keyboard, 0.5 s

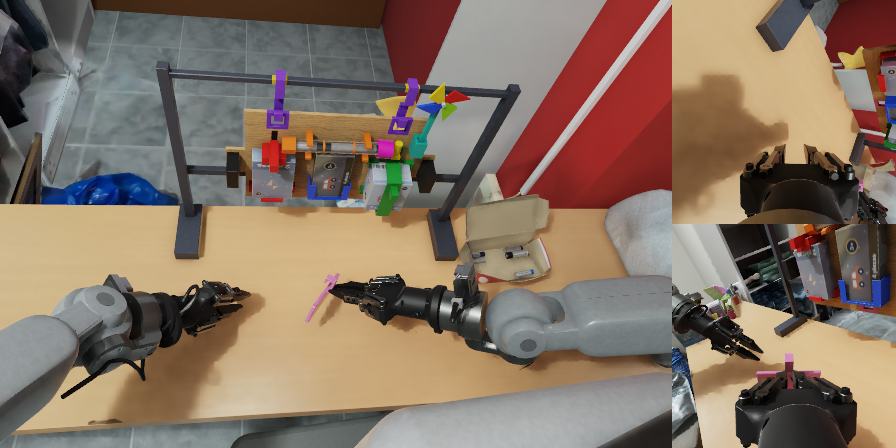R 106 771 379, -84 43 32, 47 30 83, 11. L -53 814 368, 58 66 48, 46 -75 48, 29. Camera 873, 11 83 55, 99 -14 0

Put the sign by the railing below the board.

R> a36 f7 w98 i2 e21 l3 x11
